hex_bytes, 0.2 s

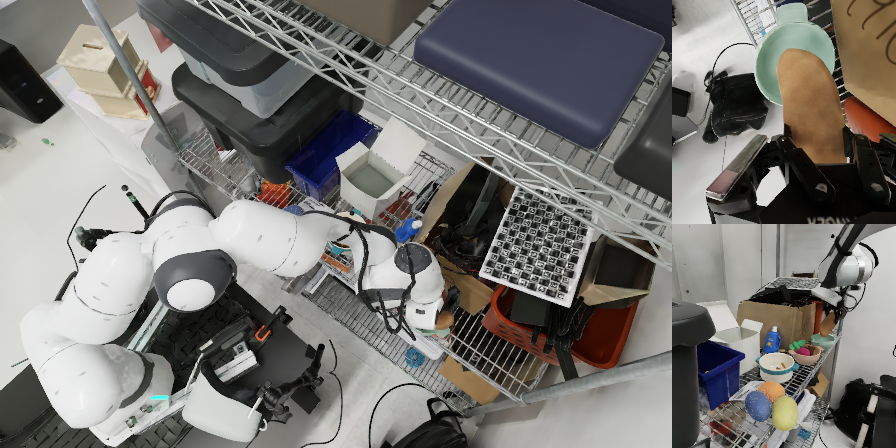R 241 1107 284, 32 94 -10, 84 -23 50, 51. Camera 1251, -2 89 45, 100 2 0

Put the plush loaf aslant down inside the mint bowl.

84F81C8FD800800800DED
